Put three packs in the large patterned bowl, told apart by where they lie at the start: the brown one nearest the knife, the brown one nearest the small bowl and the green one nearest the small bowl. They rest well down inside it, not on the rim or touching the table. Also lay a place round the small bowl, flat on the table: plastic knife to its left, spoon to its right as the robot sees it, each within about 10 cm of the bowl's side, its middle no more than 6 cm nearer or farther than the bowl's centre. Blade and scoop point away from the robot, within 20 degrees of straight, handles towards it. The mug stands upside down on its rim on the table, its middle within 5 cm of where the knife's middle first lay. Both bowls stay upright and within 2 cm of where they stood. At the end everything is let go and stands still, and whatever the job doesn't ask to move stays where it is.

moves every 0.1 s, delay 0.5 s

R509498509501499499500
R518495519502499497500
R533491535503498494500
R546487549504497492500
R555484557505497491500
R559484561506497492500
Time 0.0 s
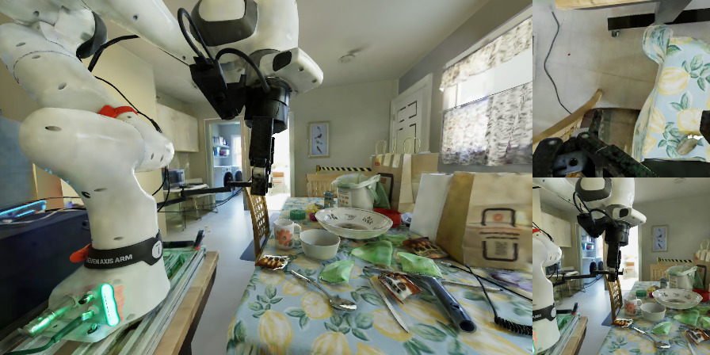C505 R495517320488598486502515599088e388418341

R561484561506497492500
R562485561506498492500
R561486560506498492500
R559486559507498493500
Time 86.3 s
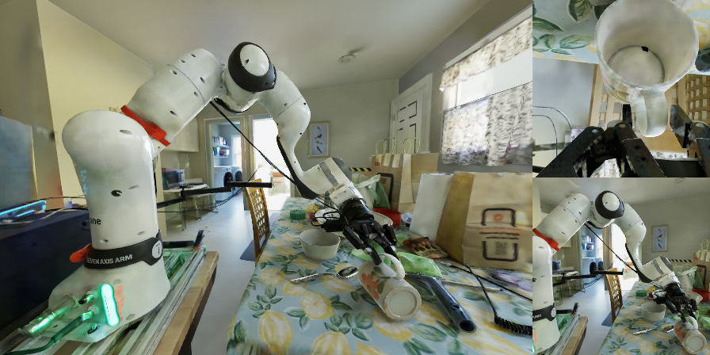C505 R570564349506555417600500507041e483447373

R493493483548500505506
R492497486547499504500
R493501488547499504500
R495505489547499503500
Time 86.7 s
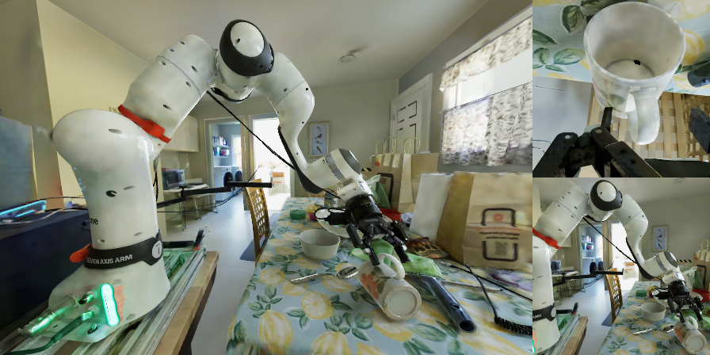C505 R573566347506574433600499507077e482440363

R498506489547498503500
R501507489547498502500
R504508491547499502500
R507509494547499503500
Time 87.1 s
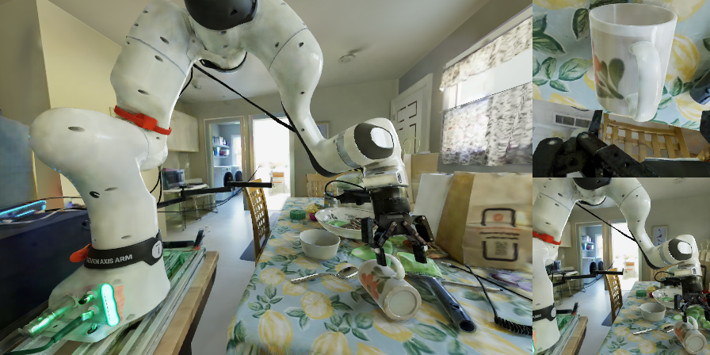C505 R573563341501597476600500506088e477430343

R512508498543498502500
R515507500539498501500
R516506504531499501500
R516504506525499501500
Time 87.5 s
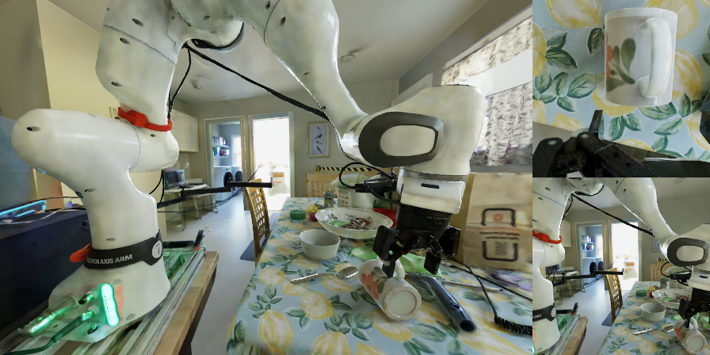C505 R570563335499599517600500506088e475429329

R515503509518499500500
R514501510512499500500
R512500510509499500500
R510498509507500500500
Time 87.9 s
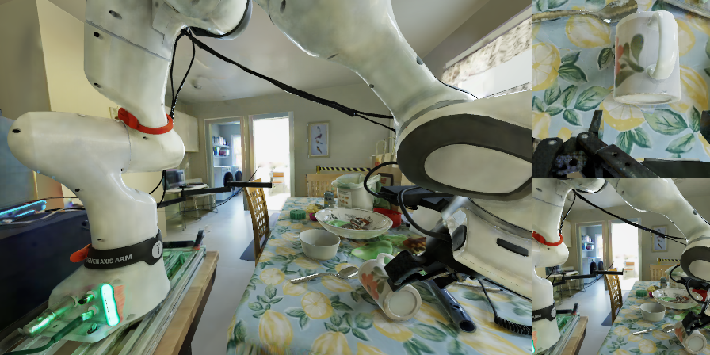C505 R568564330496582556600501506088e477437312

R508499507507500500500
R507500506506500500500
R506501503505500500500
R504503501503500500500
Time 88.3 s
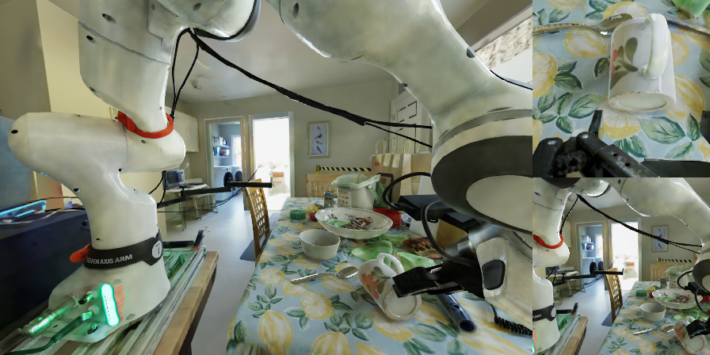C505 R570566329495575566600501507088e480443305

R502503500
R500502499
hold
hold
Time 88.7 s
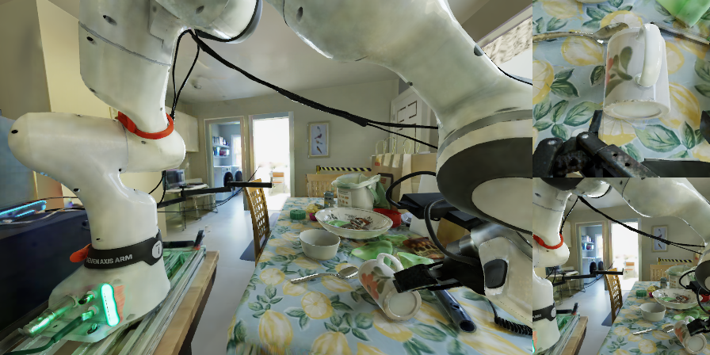C505 R571565331495572569600500507088e481444305

hold
hold
R498499500
R499498500
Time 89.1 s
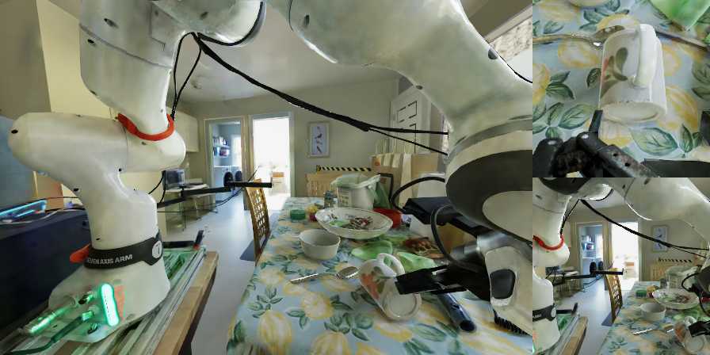C505 R572566332495570571600500507088e482446304

R499498499
R499498499
R499498499
R498499500
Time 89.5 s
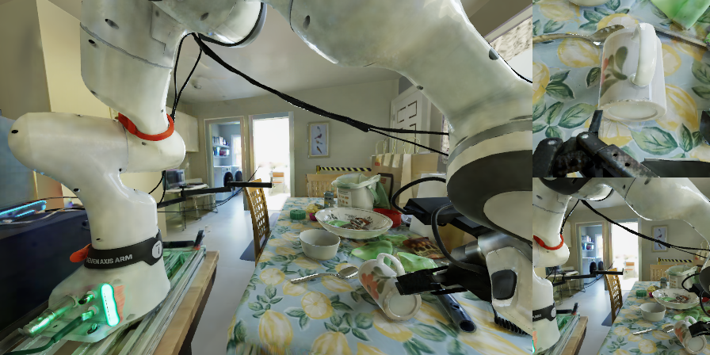C505 R573566332495570571600500507088e482446304

R498500501
R498500501
R497501501
R497501501
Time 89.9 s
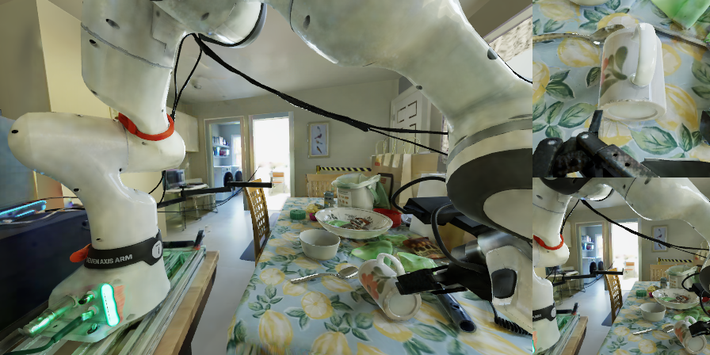C505 R573565331495570571600500507088e482446304

R495504511
R493506521500501501500
R491509530
R491512534499503499500
R493514529498503499500
R494515523498503498500
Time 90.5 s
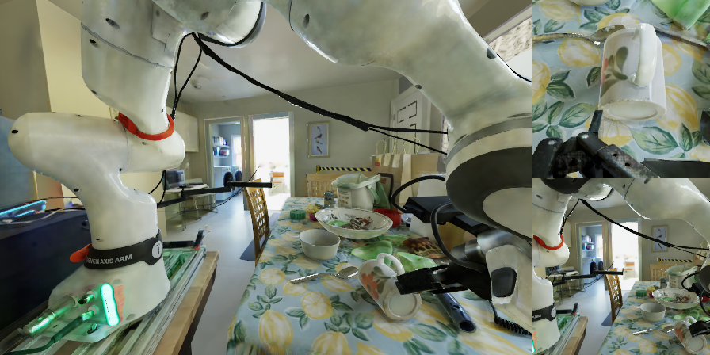C505 R572565331495570571600500507088e482446305

R498515513498502498500
R501515507498501497500
R503516502499501497500
R505517501499501497500
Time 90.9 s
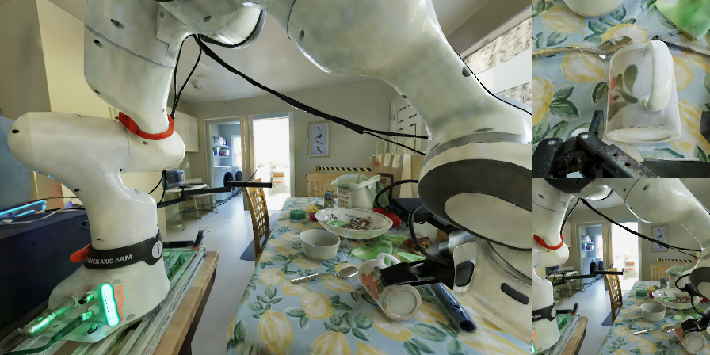C505 R570567339494569572600502507088e482445307

R507520501
R508522501
R508524501
R507528501
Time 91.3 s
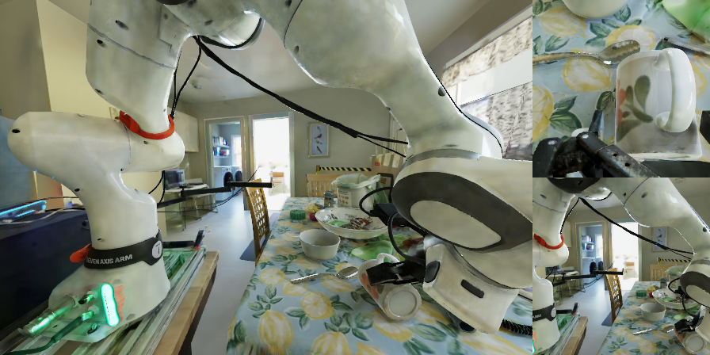C505 R567572344494570571600503505088e483444309

R506530501
R505532501
R506527501
R508520500
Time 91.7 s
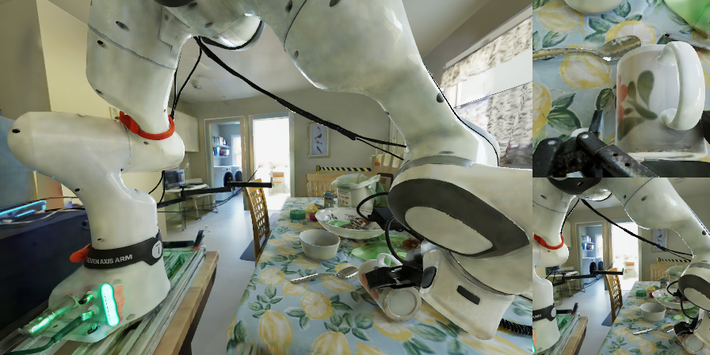C505 R566574344495570571600502505088e483445308

R510514499
R510510499
R510509499
R508508499
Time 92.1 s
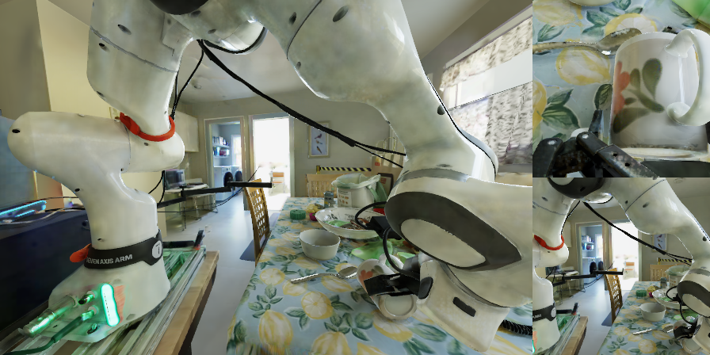C505 R566578345496570571600502504088e484447308

R506507499
R504504499
R503502499
hold
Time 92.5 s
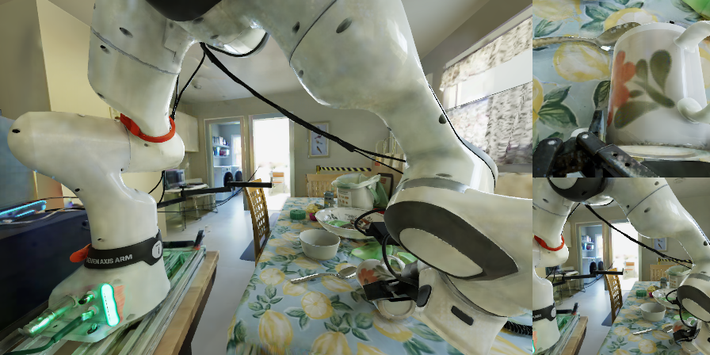C505 R566580345496570571600502504088e485449307

hold
R500498501
R499498501
R499498501
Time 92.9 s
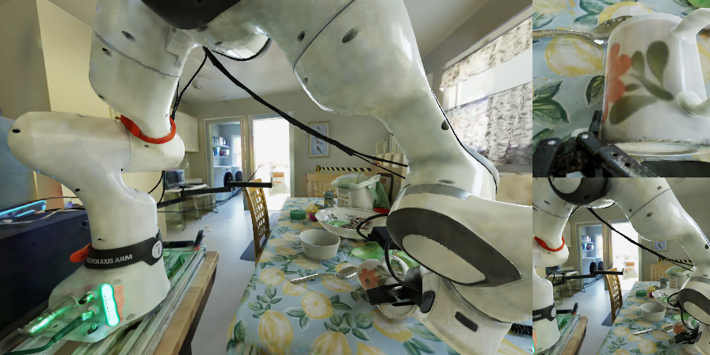C505 R568583345497571571600500504088e486451307

R499498501
R499498501
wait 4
R498499499500501501460
R498499499500501501460
R498499500500500500460
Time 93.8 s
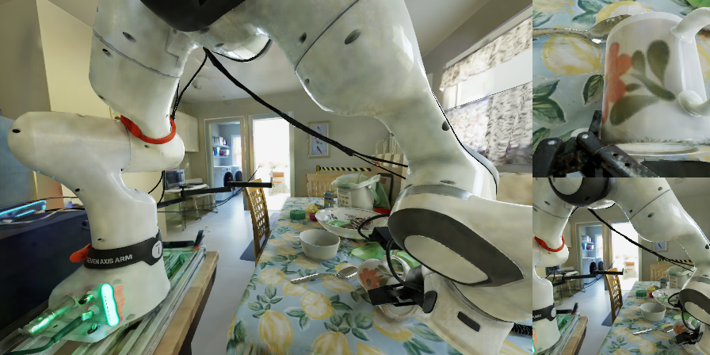C505 R568583345497571571600500505088e487451307

R498499500500500500460
R498499500500500500460
R498499500500500500460
hold
hold
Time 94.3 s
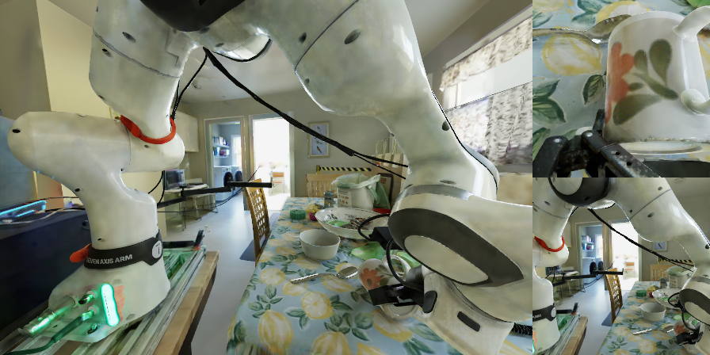C505 R568583345497571571600500504083e487451307

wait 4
R499490500
R500481499
R502477498493500500490
R502474497486500499490
R503472496474499499490
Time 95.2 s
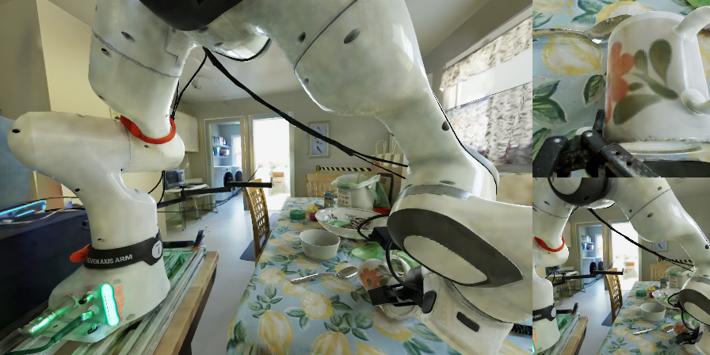C505 R568583345497571571600500504083e486451306

R502470498465499499490
R502469498460499499490
R502468498457499498490
R502471497457500497490
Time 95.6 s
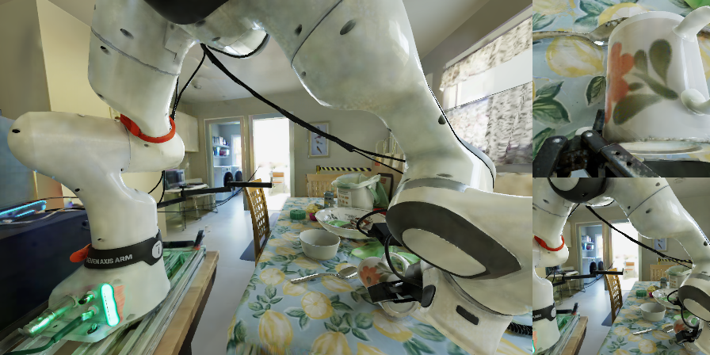C505 R568580344497573569600500504083e485448308

R503474495457500496490
R503479494458500496490
R505483493459500496490
R508487494459500495490
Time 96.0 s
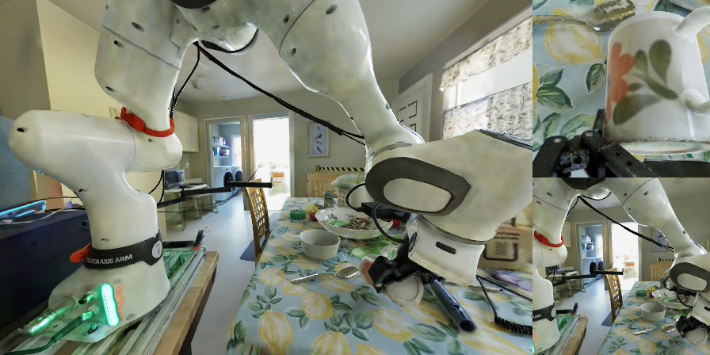C505 R569574343497591541600501506083e482438321

R509490494458500496490
R509492494459500497490
R513495495460500498490
R518498495464500497490
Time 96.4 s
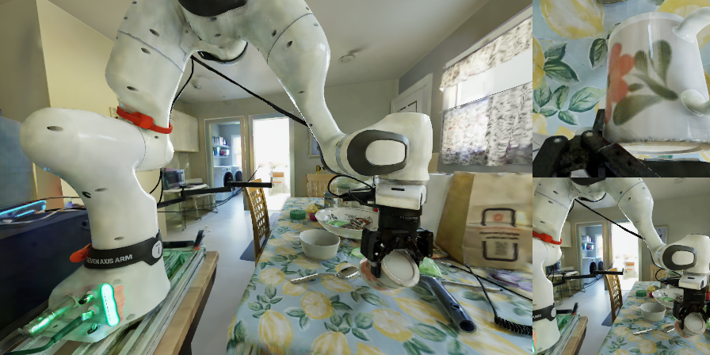C505 R569569342498600503600502507083e477430337

R521500495468500497490
R522501494475500498490
R522500494482500498490
R521500494488500499490
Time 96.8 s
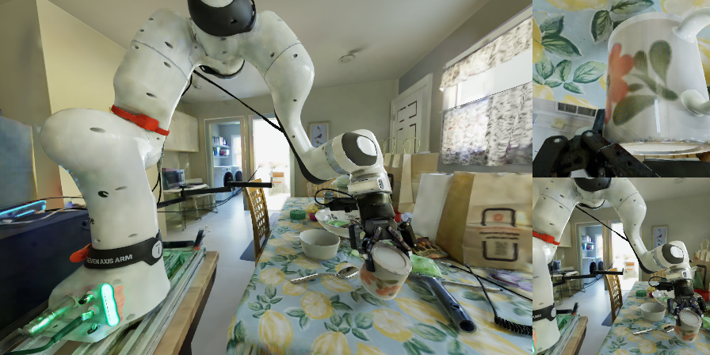C505 R566567342502591459600501507083e476431353

R519500494491500499490
R517501495493499499490
R516502497494499499490
R515499498494499499490
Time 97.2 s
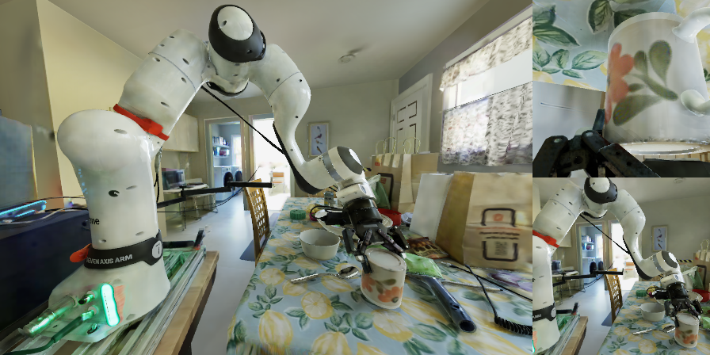C505 R566569342503577436600501507083e479437364

R515496499495499499490
R514496499495499499514
R514496499495499499505
R514496499495499499505
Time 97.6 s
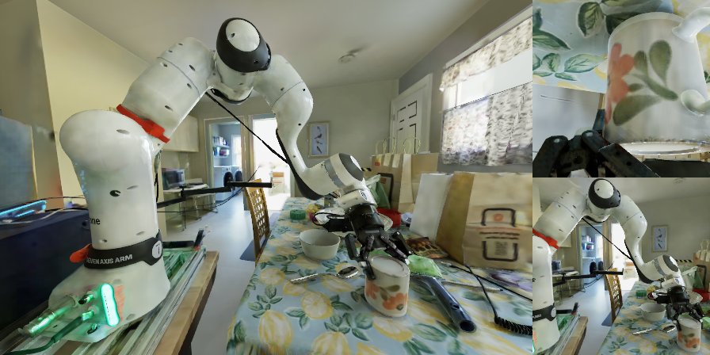C505 R568572341503574433600501506083e481441366

R513496499495499500500
R511498500496499500500
R508500501497499500500
R505500501
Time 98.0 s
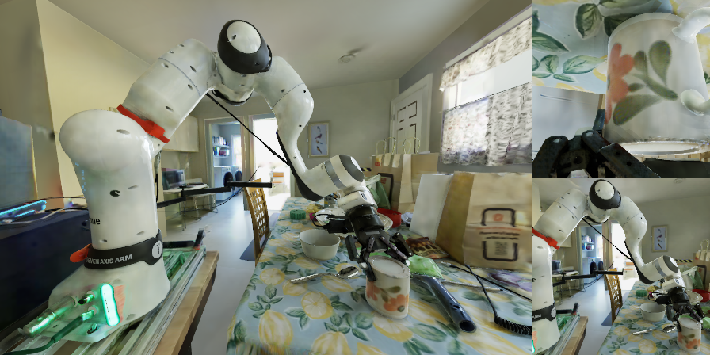C505 R568572341503574432600501506085e482442367

R502500500
hold
hold
hold
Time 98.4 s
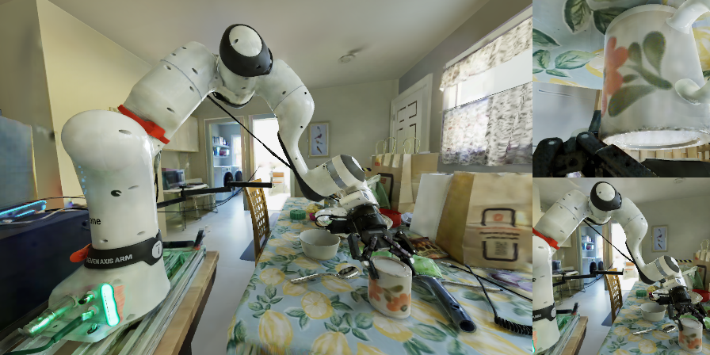C505 R571571341504571430600500506088e482443368

hold
hold
hold
hold
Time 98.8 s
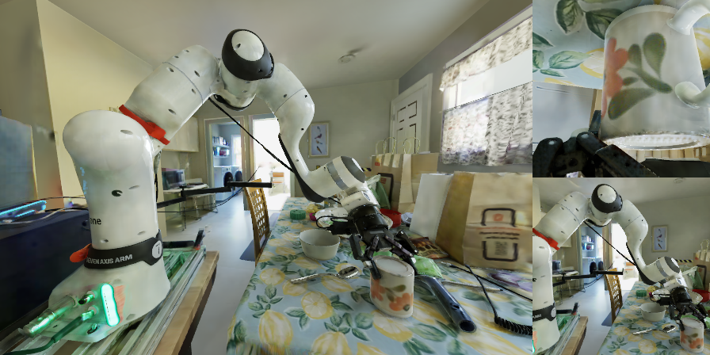C505 R572572341505570429600500507088e483444369

R498492507
R498484516
R497474526
R496465534
R493462536
R491463533
R488467525510502502500
R486471518518502503500
R482466510529502504500
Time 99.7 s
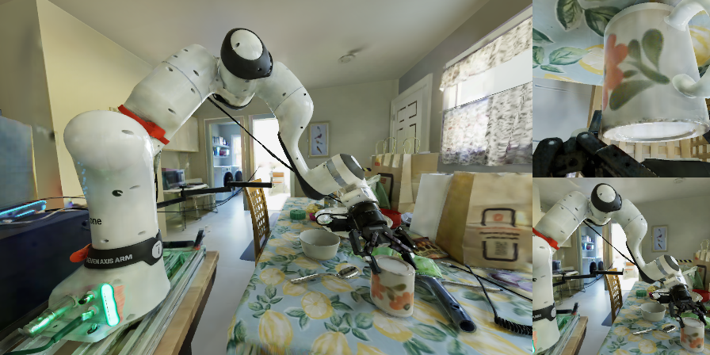C505 R572569343505570429600500507088e482443370

R478459506537501504500
R476453504543501503500
R474448504545501502500
R473451506542500501500
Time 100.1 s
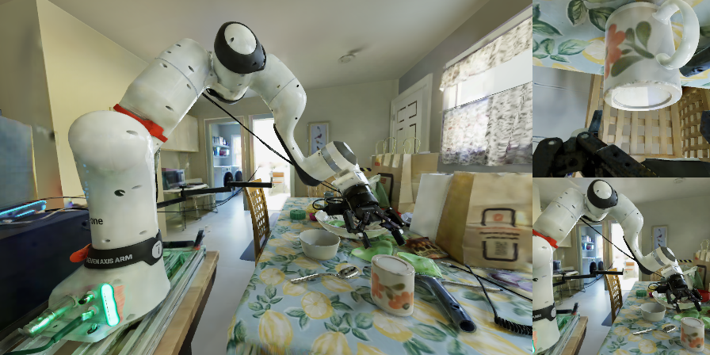C505 R573559352507570429600499509088e478439370

R475457509538500500500
R478469511529500499500
R483480512522500499500
R487492512514500499500
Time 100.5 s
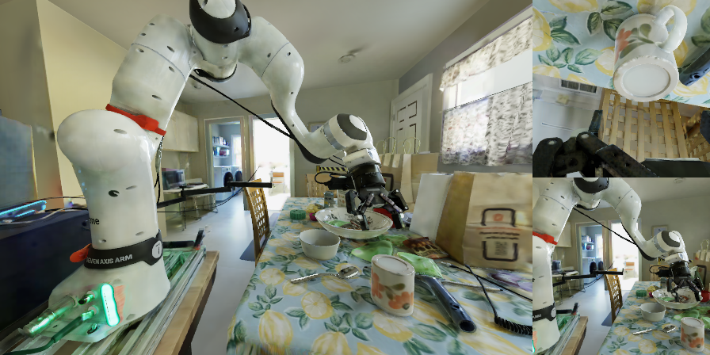C505 R571546353501590457600502507088e470427358

R491499511508500499500
R494503510505501499500
R495503509504501499500
R496502508504502499500
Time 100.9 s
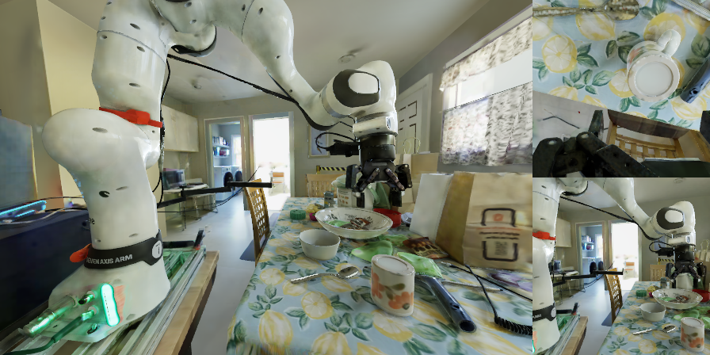C505 R566532353499600490600502507088e458418346

R497501506504502499500
R497501504503502499500
R498500502
R498499501
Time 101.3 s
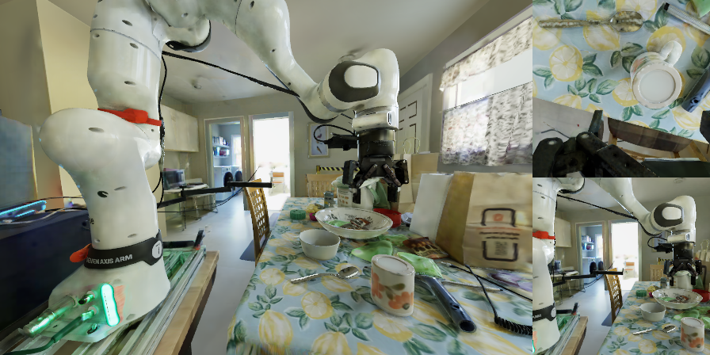C505 R564531354499600497600502509088e456417345

hold
hold
hold
hold
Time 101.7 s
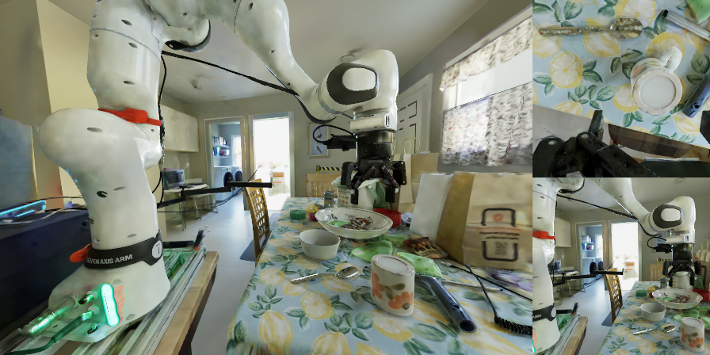C505 R563532355499600500600501507088e455416345

hold
hold
hold
hold
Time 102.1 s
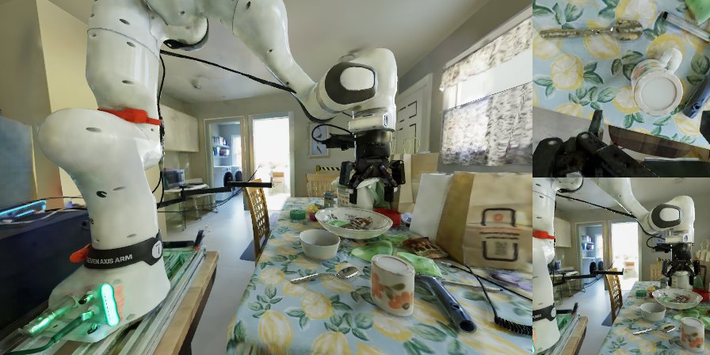C505 R563531355500600500600500507088e454416344

hold
hold
hold
hold
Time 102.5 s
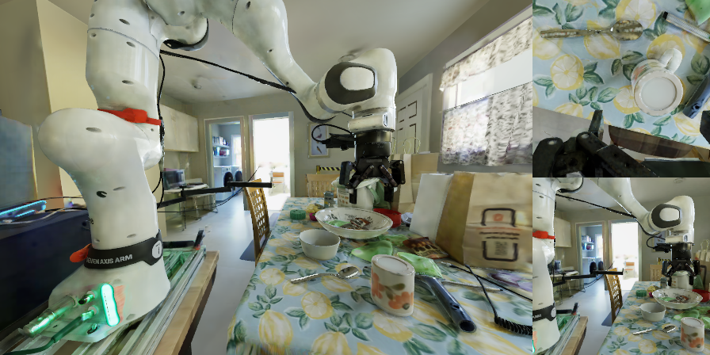C505 R563531355500600500600500507088e454416344

hold
hold
hold
hold
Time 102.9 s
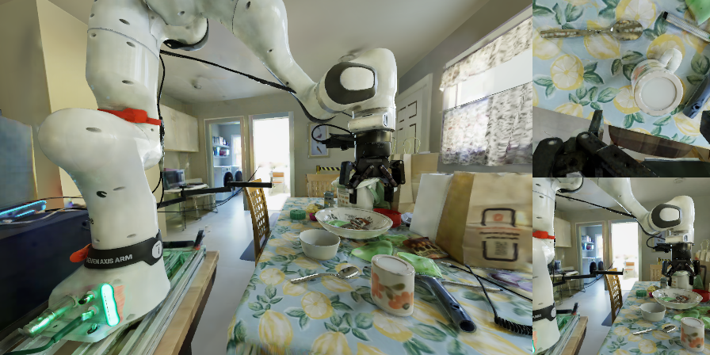C505 R563531355500600500600500507088e454416344

done
